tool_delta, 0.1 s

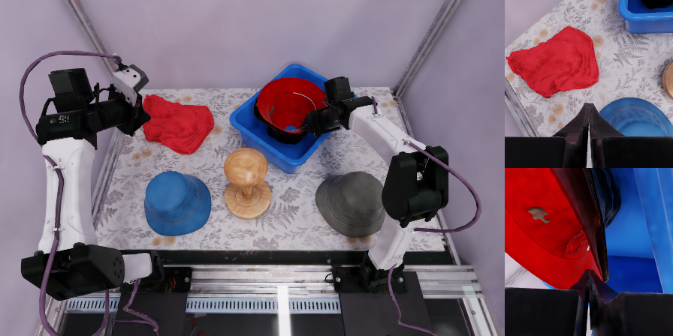R 159 708 574, -20 84 51, 26 54 -80, 0. L -283 533 476, 45 51 73, 78 17 -60, 0. Camera 859, -2 86 51, 100 2 0

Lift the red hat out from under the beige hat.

R505486479511503500501 L475490488491491480500
